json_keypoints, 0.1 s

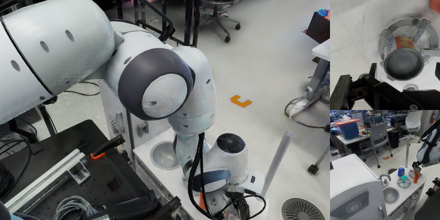R 605 -135 95, 19 -9 -98, 32 95 -3, 88. Camera 161 -345 913, 44 61 -66, 81 -58 0
{"arm": {"points": [582.5, -124.0, 212.5, 587.8, -186.3, 96.8, 622.7, -84.2, 93.7]}}

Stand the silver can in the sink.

{"arm": {"points": [590.4, -128.5, 189.1, 591.9, -189.8, 72.7, 630.1, -88.9, 70.1]}}
